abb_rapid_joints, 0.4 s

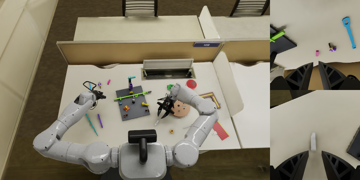R joints 0 -46 -37 -72 45 -41 78, 333 -185 44, -54 45 -71, 63 78 1, 25. L joints 22 -13 -10 -109 84 -37 -19, 509 281 135, 62 -19 -76, 29 96 0, 20. Camera -106 45 1272, 48 -3 -87, -4 -100 1
T_ROB_R: MoveAbsJ [-0.2,-46.2,-36.8,-72.3,44.6,-41.4,78.1], vmax, fine, tool0;
T_ROB_R: g_MoveTo 25.4;
T_ROB_L: MoveAbsJ [22.0,-13.2,-10.0,-109.1,84.0,-37.1,-19.0], vmax, fine, tool0;
T_ROB_L: g_MoveTo 20.1;

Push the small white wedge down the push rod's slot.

T_ROB_R: MoveAbsJ [-0.8,-46.4,-37.1,-72.1,44.0,-41.7,77.9], vmax, fine, tool0;
T_ROB_R: g_MoveTo 26.8;
T_ROB_L: g_MoveTo 21.5;
